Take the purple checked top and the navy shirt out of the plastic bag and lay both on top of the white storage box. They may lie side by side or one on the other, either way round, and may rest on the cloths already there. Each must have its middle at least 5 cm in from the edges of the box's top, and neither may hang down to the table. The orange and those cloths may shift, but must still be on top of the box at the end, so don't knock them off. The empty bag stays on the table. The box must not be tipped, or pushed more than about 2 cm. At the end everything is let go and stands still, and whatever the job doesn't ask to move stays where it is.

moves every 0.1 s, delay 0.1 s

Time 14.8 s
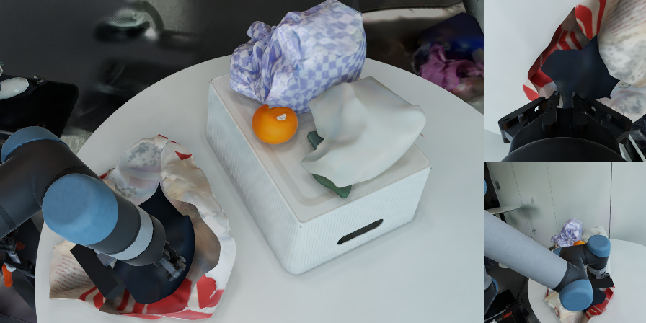C555 R475699346526594523434500575023

R500471500
R501460500
R501441499
R501430499
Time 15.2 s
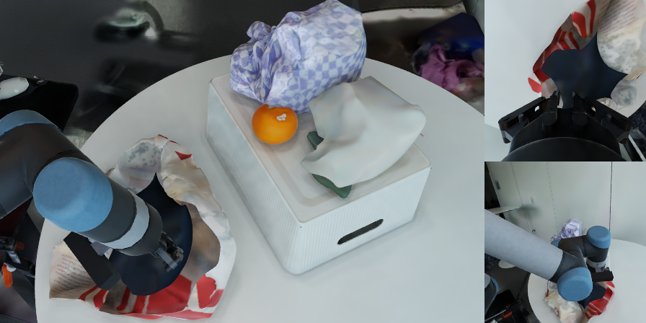C555 R475689346526594523434499575022

R501427499
R501433499
R501452499
R501467499
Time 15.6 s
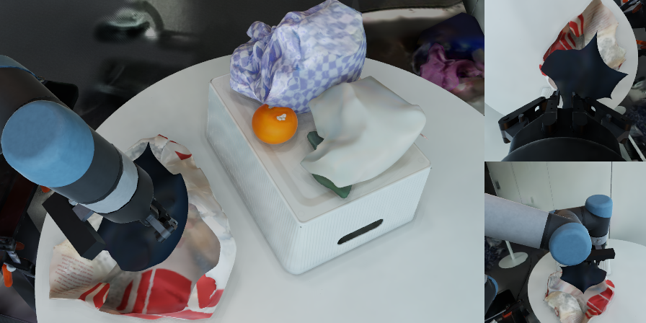C555 R475665346526594523434499575022

R501485500
R501491499
R501496500
R501497500
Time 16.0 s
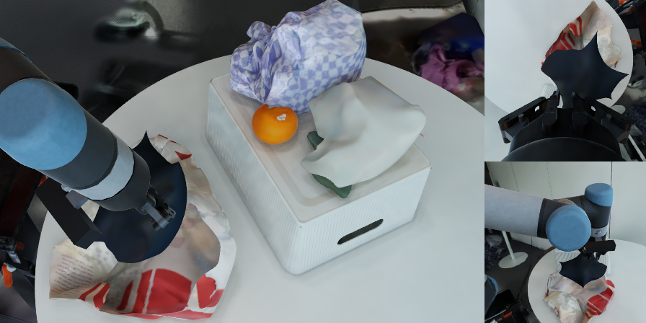C555 R475660346526594523434499575022

R501497500
R501497500
R501498500
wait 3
R504494500500502500490
R508488500500503500490
